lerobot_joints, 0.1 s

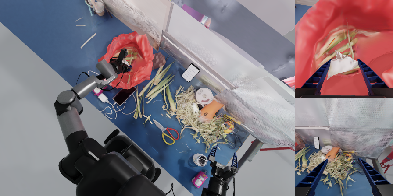R joints 11 -17 -25 -121 112 -47 47, 432 -320 223, 92 26 -28, 27 -96 -2, 102. L joints -23 64 -28 -74 -127 -44 -116, 471 496 52, 51 13 -85, 25 -97 0, 84. Camera 261 118 1230, 11 8 -99, 65 -76 1
{"right_j1.pos": 10.8, "right_j2.pos": -16.7, "right_j3.pos": -25.2, "right_j4.pos": -120.8, "right_j5.pos": 112.2, "right_j6.pos": -47.5, "right_j7.pos": 47.1, "right_grip.pos": 100, "left_j1.pos": -22.9, "left_j2.pos": 64.4, "left_j3.pos": -27.7, "left_j4.pos": -73.7, "left_j5.pos": -127.0, "left_j6.pos": -43.7, "left_j7.pos": -116.3, "left_grip.pos": 83}

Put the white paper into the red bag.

{"right_j1.pos": 10.8, "right_j2.pos": -16.7, "right_j3.pos": -25.2, "right_j4.pos": -120.8, "right_j5.pos": 112.2, "right_j6.pos": -47.5, "right_j7.pos": 47.1, "right_grip.pos": 100, "left_j1.pos": -22.4, "left_j2.pos": 64.5, "left_j3.pos": -27.6, "left_j4.pos": -74.5, "left_j5.pos": -128.2, "left_j6.pos": -43.5, "left_j7.pos": -117.4, "left_grip.pos": 100}
